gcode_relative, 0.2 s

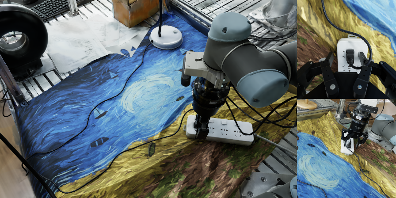R 327 -4 39, -1 -1 -100, 67 -74 0, 65. Camera 127 395 726, 45 -41 -80, -65 -76 2

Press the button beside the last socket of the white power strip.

G91 G1 X0.4 Y-4.2 Z6.4 A0.3 B-0.4 C-0.1 S40.0
